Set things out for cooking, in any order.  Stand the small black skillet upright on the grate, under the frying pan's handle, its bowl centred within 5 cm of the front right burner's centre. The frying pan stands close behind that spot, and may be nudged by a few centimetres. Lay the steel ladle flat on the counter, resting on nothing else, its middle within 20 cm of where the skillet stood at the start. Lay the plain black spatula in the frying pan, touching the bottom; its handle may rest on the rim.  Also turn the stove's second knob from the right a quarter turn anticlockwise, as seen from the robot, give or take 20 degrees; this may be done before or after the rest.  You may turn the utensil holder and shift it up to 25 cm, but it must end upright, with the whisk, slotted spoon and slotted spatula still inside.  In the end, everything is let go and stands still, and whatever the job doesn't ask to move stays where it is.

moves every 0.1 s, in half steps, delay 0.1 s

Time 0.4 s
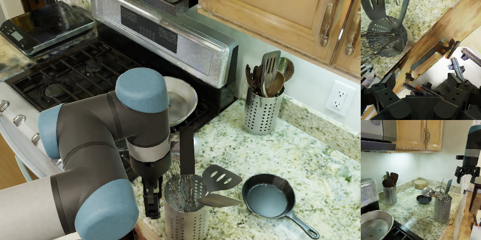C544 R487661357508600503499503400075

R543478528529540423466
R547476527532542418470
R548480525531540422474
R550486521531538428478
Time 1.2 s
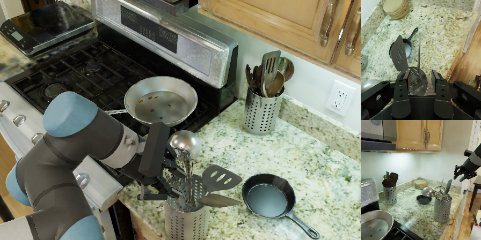C544 R500658363564576512479532408034

R550546508508508485500
R542546508503504493500
R531538503
R520530501
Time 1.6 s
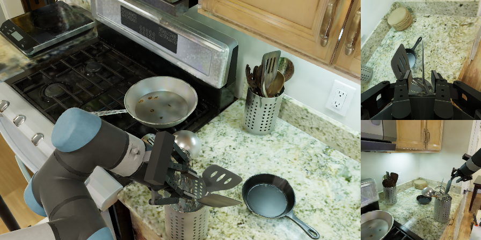C544 R506663364569571513478537410034

R512522500
R506516499
R504512499
R502510498
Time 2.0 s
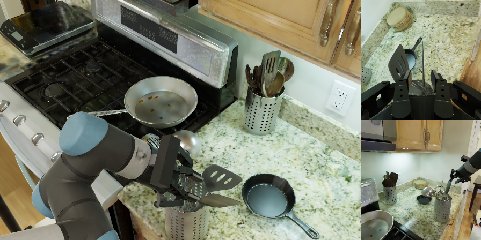C544 R508664365569571513478537410034

R500508498
R500506498
R500504498
hold
